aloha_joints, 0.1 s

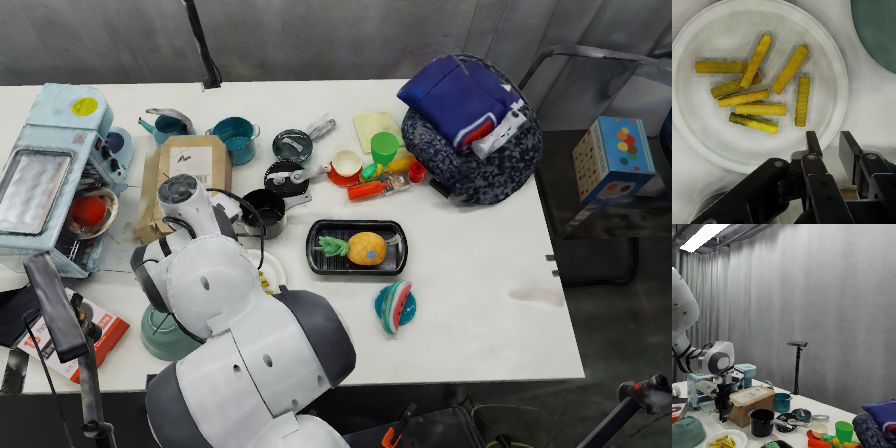R joints 33 28 -4 -114 2 143 26, 532 300 90, 0 0 -100, -4 100 0, 21. Camera 105 34 1136, 45 0 -89, 0 -100 0
[0.583, 0.491, -0.074, -1.988, 0.029, 2.498, 0.459, 0.24]

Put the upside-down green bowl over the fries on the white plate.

[0.571, 0.464, -0.056, -1.997, 0.015, 2.483, 0.377, 0.55]
